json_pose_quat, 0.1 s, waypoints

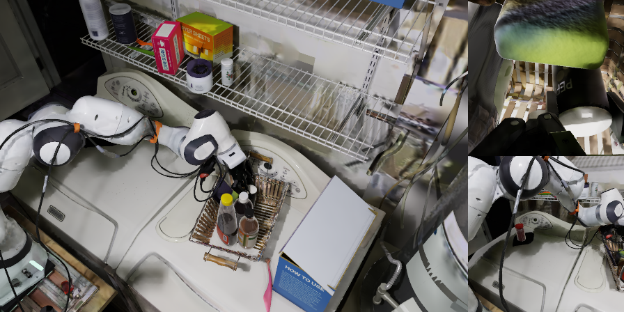R 607 -516 95, 3 -50 -87, 95 29 -14, 42. Camera -51 -902 1210, 52 36 -77, 57 -82 0
{"arm": {"position": [0.607, -0.516, 0.095], "rotation": [0.161, 0.561, 0.786, -0.202], "gripper": 0.042}}

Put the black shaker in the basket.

{"arm": {"position": [0.611, -0.518, 0.092], "rotation": [0.162, 0.553, 0.789, -0.214], "gripper": 0.001}}
